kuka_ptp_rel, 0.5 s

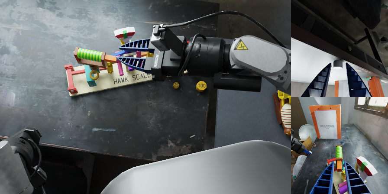R joints -36 -55 47 -97 45 -22 6, 439 -12 202, 39 89 -25, 91 -40 -1, 23. L joints -27 71 -63 -122 -166 -67 -9, 337 323 22, 46 20 -87, -40 92 0, 33. Camera 126 7 869, 28 -7 -96, -23 -97 0

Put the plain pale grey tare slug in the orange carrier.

R: GRIP(22.9)
L: PTP_REL {A1 0.08, A2 -0.28, A3 0.01, A4 0.26, A5 -0.26, A6 -0.21, A7 -0.26}
L: GRIP(0.0)
